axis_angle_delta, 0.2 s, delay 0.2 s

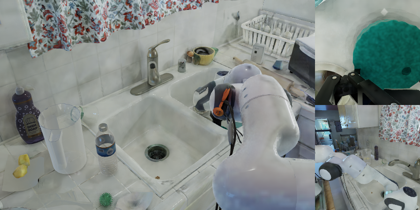R 510 -531 -194, 0 0 -100, -66 75 0, 80. Camera -95 393 764, 60 -54 -59, -67 -74 0

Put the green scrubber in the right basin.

position: 0.3 -0.2 0.1; rotation: 0.00 0.06 1.00 1.8; gripper: 8.8
